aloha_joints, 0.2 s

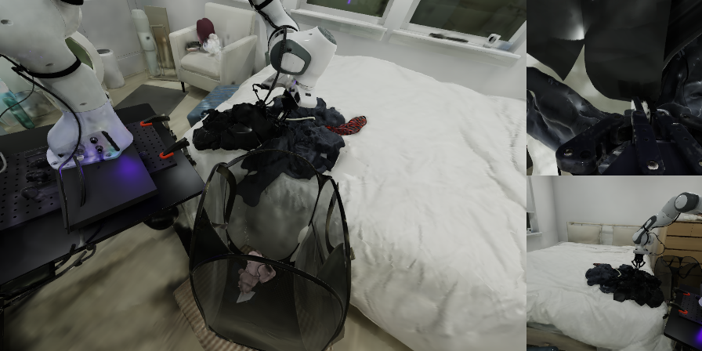R joints -28 38 3 -104 12 128 30, 545 -218 184, -11 28 -95, 91 41 1, 8. Camera 49 -698 638, 47 49 -74, 79 -61 9
[-0.496, 0.657, 0.050, -1.822, 0.213, 2.242, 0.516, 0.09]

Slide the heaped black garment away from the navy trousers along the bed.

[-0.480, 0.726, 0.031, -1.811, 0.182, 2.337, 0.510, 0.09]
